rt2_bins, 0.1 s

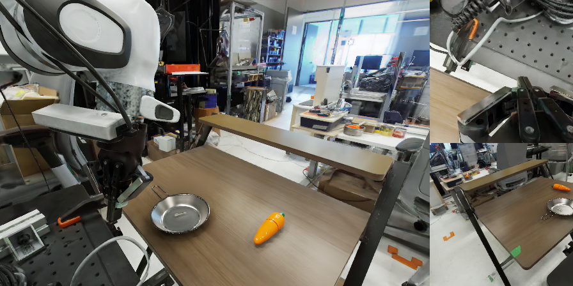R 334 6 105, -28 -12 -95, -46 89 2, 3. Camera 276 -330 356, 60 70 -37, 76 -65 1

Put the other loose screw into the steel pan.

0 144 129 125 128 128 102 255
